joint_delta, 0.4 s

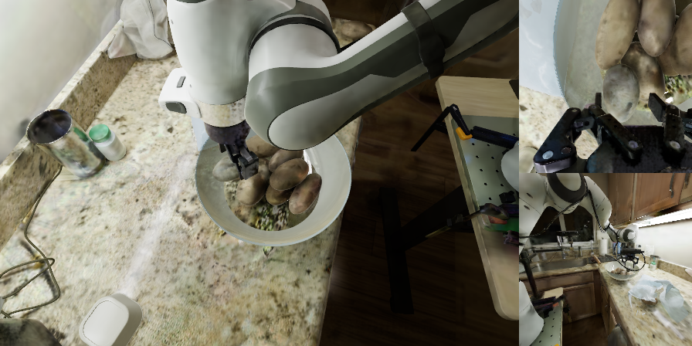R joints 11 33 -5 -92 4 126 -34, 688 79 86, 0 0 -100, -61 79 0, 68. Camera 615 361 585, 4 -46 -89, -100 -7 -1

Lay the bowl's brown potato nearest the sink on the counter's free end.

R576412472443397432600507
